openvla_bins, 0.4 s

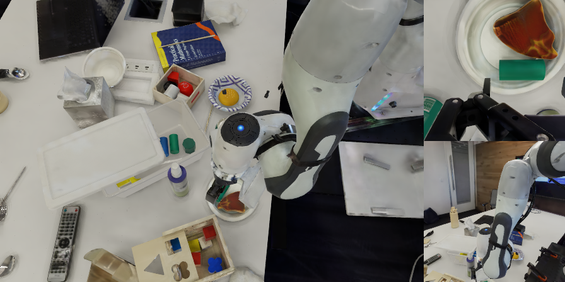R 30 128 862, -6 44 90, -54 74 -40, 80. Camera 894, 0 -45 -89

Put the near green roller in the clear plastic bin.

128 133 140 129 129 128 233
